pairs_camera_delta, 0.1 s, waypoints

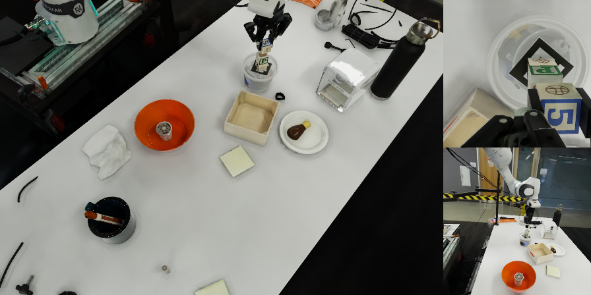R 127 -305 982, -1 46 89, 95 -28 15, 30. Camera 903, 1 -46 -89

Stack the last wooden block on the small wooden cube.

position x=+0 y=+0 z=+0 rotation rx=-0.1 ry=+0.1 rz=+0.3 grip=-29
